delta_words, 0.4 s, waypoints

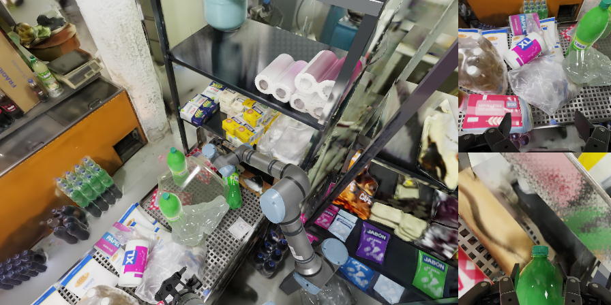R -23 1239 859, 26 87 43, 94 -32 8, 53. L -174 923 98, -38 87 32, 66 1 76, 88. Camera 1341, 0 81 59, 100 0 0

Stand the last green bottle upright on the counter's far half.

R right 23 down 57 away 34 tipaway 2 ccw 1 tipleft 5 close 6 L open 1
